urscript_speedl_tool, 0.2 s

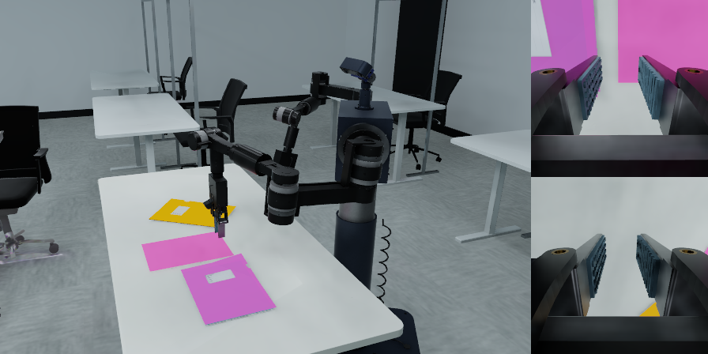R 37 755 1795, -26 95 -20, -74 -33 -59, 27. L -163 751 1496, 0 100 0, -38 0 93, 32. Base. Head 28 54. Camera 860, 0 34 94, 100 0 0

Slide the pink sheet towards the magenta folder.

halt
